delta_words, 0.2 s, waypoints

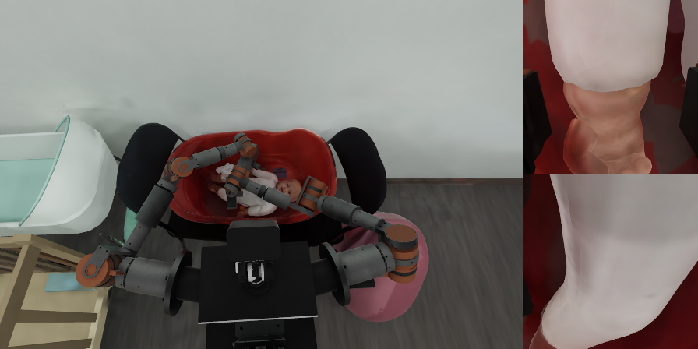R -152 1243 545, -11 95 30, 6 31 -95, 72. L -53 1232 686, 14 99 2, -41 8 -91, 51. Camera 1303, 0 88 47, 100 0 0

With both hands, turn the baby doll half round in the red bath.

R left 1 down 2 near 1 tipaway 0 L down 3 tipaway 0 close 1
